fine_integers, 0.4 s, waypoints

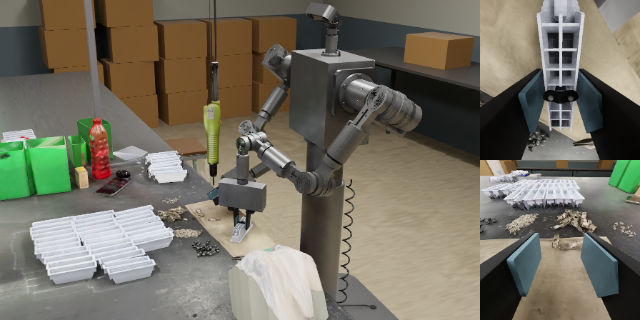R 413 -54 65, 91 4 -42, 5 -100 1, 42. L 372 125 38, 1 0 -100, -77 64 -1, 30. Camera 942 1678 871, -32 -88 -34, -94 34 0
41323,-5351,6452,-26241,-690,-16867,4234,37240,12521,3763,-13250,28409,-101,3013

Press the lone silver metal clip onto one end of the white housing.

41215,-5159,6471,-26244,-696,-16814,4212,37221,12495,3770,-13297,28391,-103,1827
